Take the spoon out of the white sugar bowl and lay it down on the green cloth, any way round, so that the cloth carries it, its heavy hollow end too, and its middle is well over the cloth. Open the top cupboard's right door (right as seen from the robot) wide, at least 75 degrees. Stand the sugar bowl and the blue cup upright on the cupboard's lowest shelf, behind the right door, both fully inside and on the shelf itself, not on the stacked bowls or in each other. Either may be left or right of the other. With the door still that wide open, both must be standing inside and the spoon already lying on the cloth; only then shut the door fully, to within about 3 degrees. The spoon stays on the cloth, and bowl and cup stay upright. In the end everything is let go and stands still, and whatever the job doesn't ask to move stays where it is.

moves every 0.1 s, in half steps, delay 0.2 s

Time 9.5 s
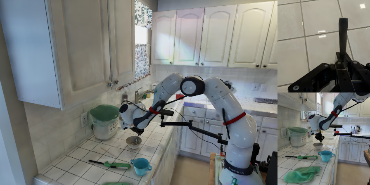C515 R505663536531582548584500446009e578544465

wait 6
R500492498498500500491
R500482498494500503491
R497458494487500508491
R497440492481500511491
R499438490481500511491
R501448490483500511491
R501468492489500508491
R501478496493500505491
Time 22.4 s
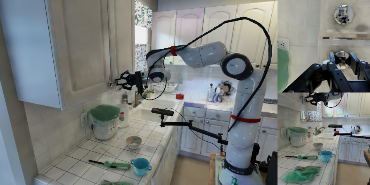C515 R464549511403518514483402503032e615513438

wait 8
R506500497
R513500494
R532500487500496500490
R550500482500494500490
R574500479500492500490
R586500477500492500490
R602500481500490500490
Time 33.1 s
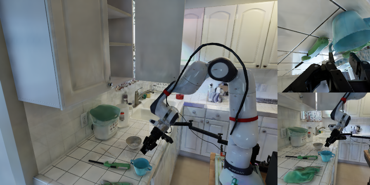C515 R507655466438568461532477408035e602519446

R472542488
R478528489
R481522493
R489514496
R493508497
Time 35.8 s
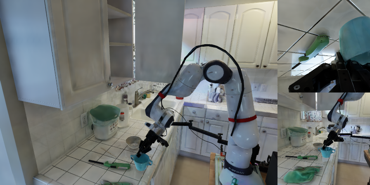C515 R500658462437568461533478408007e597521446

R497492505
R494484511
R484456531
R476436546498502500493
R470404559498504500493
R471394563500504500493
R473386563500506500493
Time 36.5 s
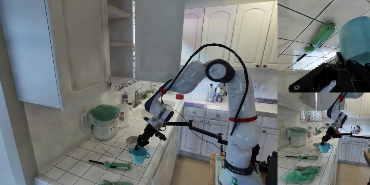C515 R496648469437567462532478408007e601519446

R475386562498508498493
R479388560498508498493
R478384558500508498493
R480382556500508500493
R482382555500510500493
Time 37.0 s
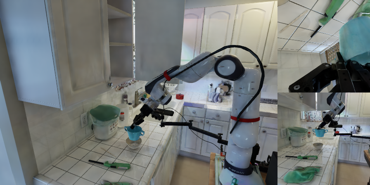C515 R489618486434567466525478406007e611515443

R482382555498512500493
R484382555498512498493
R484382555500512498493
R484382557500514498493
R482384555500516500493
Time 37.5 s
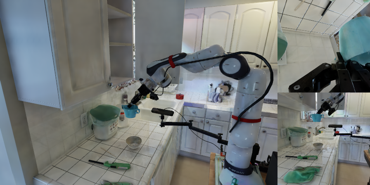C515 R484586500431567474515478404007e616513441

R480384558500516500493
R477388562498520498493
R474390569498522498493
R463398576500524498493
R455404581500528498493
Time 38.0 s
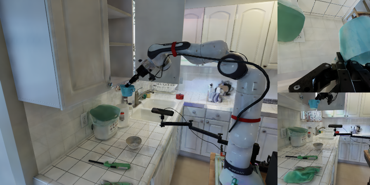C515 R480555515427567486498477403007e614514444

R437432592500534498493
R422452601500538498493
R415488592500534500493
R414506577500526500493
R432518557500516500493
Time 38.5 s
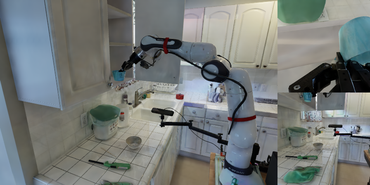C515 R466536538426567507470477408007e600522454

R444514543502510498493
R459516526
R468518517500504500493
R481520511
R491518505
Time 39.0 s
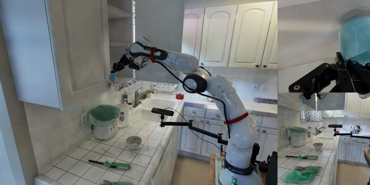C515 R451540549428568516459477412007e584538465

R498510500
R498508500
R500504498
R500504498
R498504498
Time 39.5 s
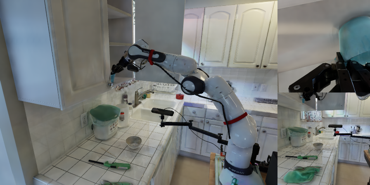C515 R449543550428567517458477412007e582541466

R498504498
R498504500
R498504500
R498504500
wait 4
R500502500500500498520
R500502500500500498520
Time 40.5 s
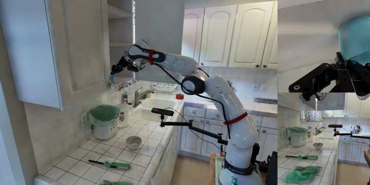C515 R449543550428567517458477412007e582541466

R500502500500500500519
R502490502500500502509
R510484497
R514482496
R529472494
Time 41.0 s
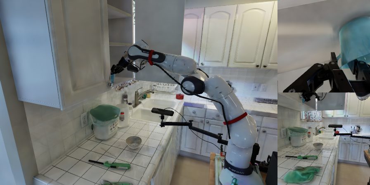C515 R449544550428568517458477412026e583540466

R542464486
R567462478
R581470474
R591486470500500500505
R590492468500500500505
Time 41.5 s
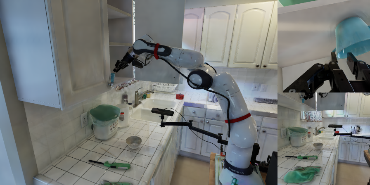C515 R460535547428568516459477412026e591531461

R565498476
R540498486
R512502496
hold
hold
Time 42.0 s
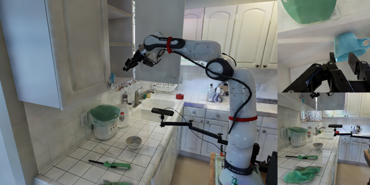C515 R476533542429568516459477412031e607518450

hold
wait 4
R508502497
R515502494
R537516476508504497500
R551528460513506492500
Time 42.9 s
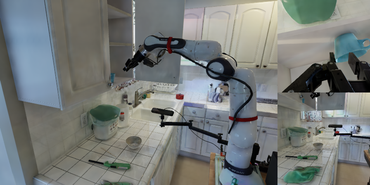C515 R477534541428568516459477412031e608517449

R542556441520512487500
R525568440526516482500
R507584448528516482500
R501584453526514482500
R504588461522512485500
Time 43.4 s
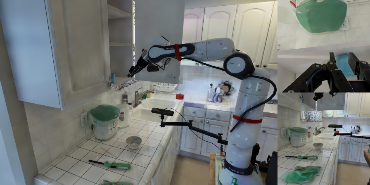C515 R485545530438571532451496413031e620512438

R500596460520512487500
R500608460517510489500
R503614463515508490500
R503616465511506492500
R501616465509504495500
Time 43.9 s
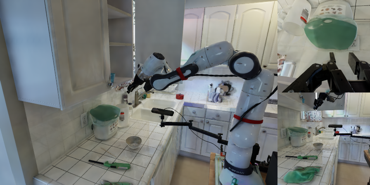C515 R486571517451572549444518419031e621512435

R501614467509502495500
R501612467509502495500
R502612469508502497500
R504612469506502497500
R506614471506500499500
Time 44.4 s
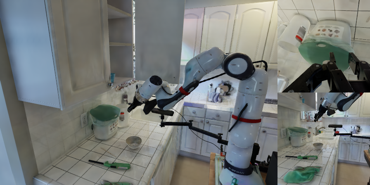C515 R487602507457571556444528422031e615513438

R505616469508498499500
R509616468508498501500
R511616468508498501500
R513608476510494502500
R514604484513492504500
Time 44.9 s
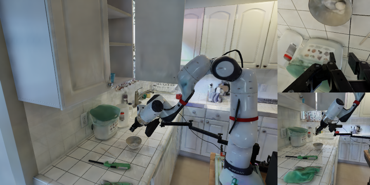C515 R490633498458569559447533422031e604518444

R501580506509494505500
R490558518505498503500
R483528519
R488516514
R493504507
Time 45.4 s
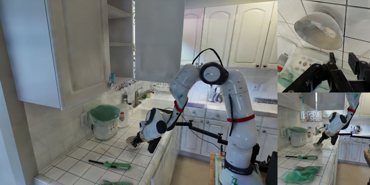C515 R492654497454565561450538422031e593524449

R495500505
R497500505
R497500505
hold
hold
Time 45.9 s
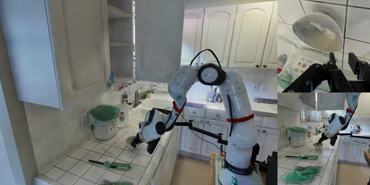C515 R491655498454564561449538422031e591526450

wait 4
R496508503
R493514507
R484530516
R479538523
R478542526
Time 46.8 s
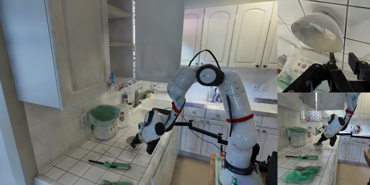C515 R490657499454564561449538423031e589527451

R478540526
R481528521
R485522518
R492512511
R495508507
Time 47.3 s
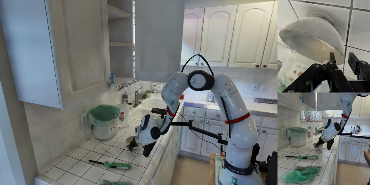C515 R484667505454564561449538423031e582535457

R498504502500500500469
R500500500500500500469
R500498500500500500472
R500498500498500500481
R500498500498500500491
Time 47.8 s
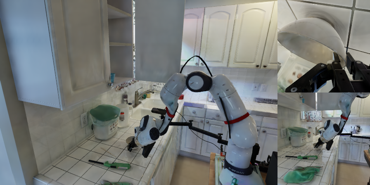C515 R484669506454564562449538423014e581537458

R502498500500500500493
R502500500500500500493
R502500498500500500493
hold
hold
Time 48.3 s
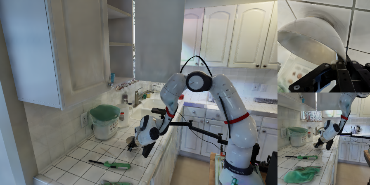C515 R484669506454564561449538422007e581536458

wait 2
R500490500
R500482500
R500464500
R502456500
R502464500
R502480502
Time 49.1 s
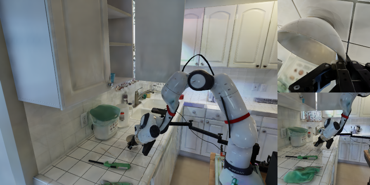C515 R484664506454564561449537422007e583534457

hold
hold
hold
hold
R494492503
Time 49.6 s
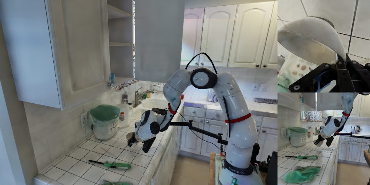C515 R484660506454564561449537422007e586531456

R493484507
R485452518
R480428527500498500493
R474392532
R476380532500498500493
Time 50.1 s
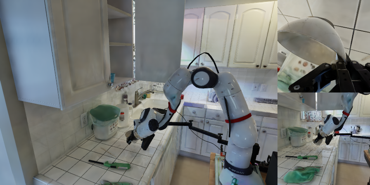C515 R481653508454564561449537422007e588530455

R483372525
R491372520500498498493
R500374516
R504372514498498498493
R509372507500496498493
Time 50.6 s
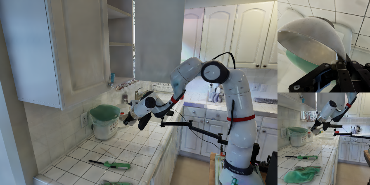C515 R476621516452564561451538422007e599522450

R513374504
R517374504498498498493
R519374503498498498493
R517374506500494498493
R518374510500494498493
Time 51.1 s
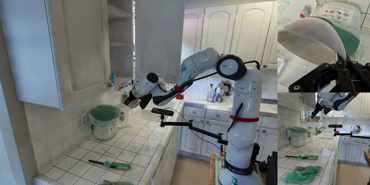C515 R478586518451564559453537420007e612514441

R515376518498492498493
R512376527498490498493
R501390544498486498493
R490406558500484498493
R473432577498480500493
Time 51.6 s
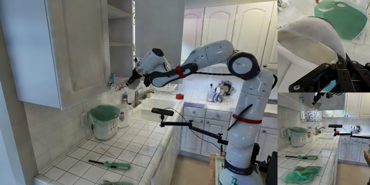C515 R482553523447564556459538417007e619512436

R464450586498478500493
R448474601498474498493
R441484610500474498493
R432500601498478500493
R432506589498482500493
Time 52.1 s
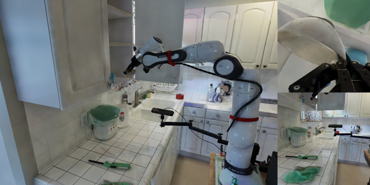C515 R475538545438564545475538411007e609517447

R440510557498486500493
R450510546500492500493
R463516526
R468520515500498500493
R481518507
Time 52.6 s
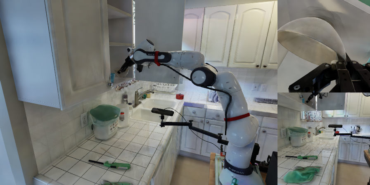C515 R461541564433564537486538408007e593531465

R491516505
R496510501
R498506500
R498504500
hold
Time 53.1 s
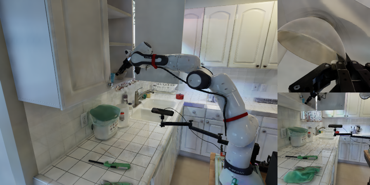C515 R457545566432564536486537408007e589536468

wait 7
R500502500500500500519
R500502500500500500519
R500500500500500500519
R502492500500500500509
R506490497
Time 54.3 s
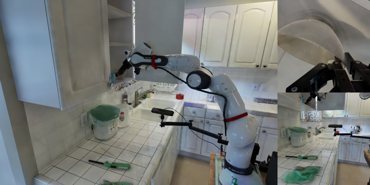C515 R457546566432564536487537408021e589536468

R509490495
R521480489
R530472483
R545466475
R552472470
